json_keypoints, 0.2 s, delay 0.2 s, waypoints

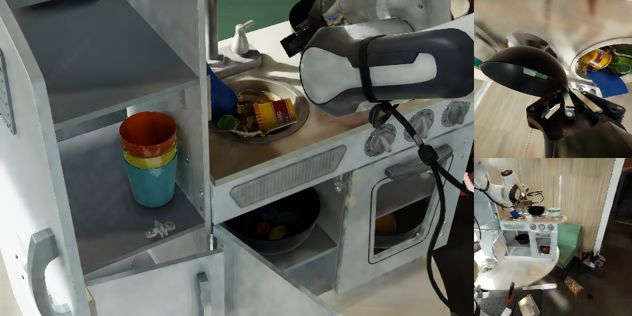R 698 -119 79, 72 -12 -68, -2 98 -19, 7. Camera -43 503 670, 63 -43 -65, -57 -82 0
{"arm": {"points": [611.9, -104.6, 160.6, 698.7, -132.0, 81.2, 698.2, -105.7, 76.1]}}

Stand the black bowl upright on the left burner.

{"arm": {"points": [612.6, -105.0, 159.8, 699.6, -131.2, 80.5, 699.2, -107.4, 75.9]}}
